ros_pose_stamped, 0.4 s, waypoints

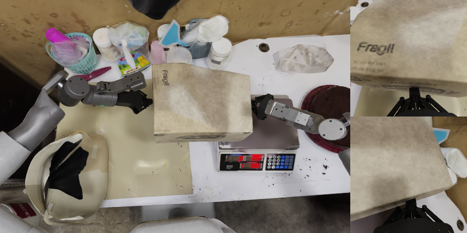R 442 -271 259, 58 63 -51, 81 -36 46, 0. L 461 74 267, 11 -74 -67, -99 -15 2, 0. Camera 174 8 975, 31 -2 -95, -7 -100 0
right_pose: {position: {x: 0.4415, y: -0.2711, z: 0.2595}, orientation: {x: -0.664, y: -0.561, z: -0.490, w: 0.064}}
right_gripper: {position: 0.0000}
left_pose: {position: {x: 0.4614, y: 0.0739, z: 0.2675}, orientation: {x: 0.696, y: -0.591, z: 0.306, w: 0.271}}
left_gripper: {position: 0.0000}

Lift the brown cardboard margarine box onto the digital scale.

right_pose: {position: {x: 0.4315, y: -0.2704, z: 0.2795}, orientation: {x: -0.637, y: -0.579, z: -0.502, w: 0.087}}
left_pose: {position: {x: 0.4423, y: 0.0150, z: 0.2825}, orientation: {x: 0.681, y: -0.600, z: 0.311, w: 0.283}}
